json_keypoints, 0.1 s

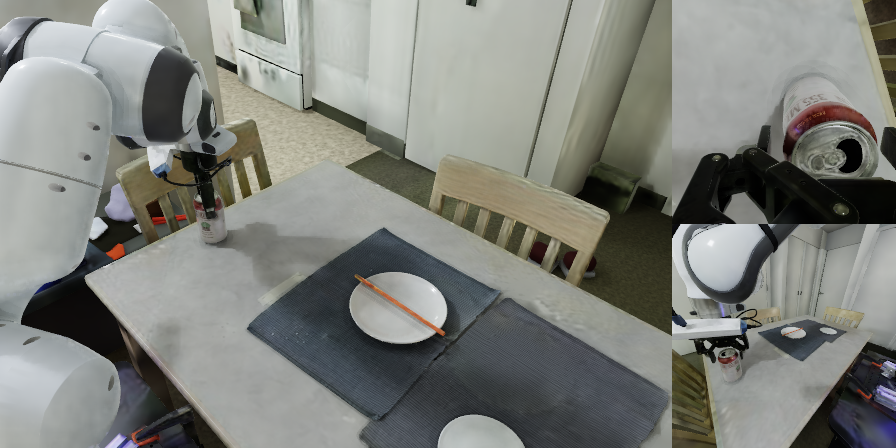R 501 483 88, 0 0 -100, 42 91 0, 84. Camera 28 -430 783, 56 57 -60, 72 -70 0
{"arm": {"points": [501.0, 482.4, 208.2, 479.1, 435.5, 88.1, 523.1, 529.7, 88.3]}}

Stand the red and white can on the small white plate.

{"arm": {"points": [500.9, 482.5, 208.9, 482.6, 444.0, 89.0, 518.4, 520.4, 88.7]}}
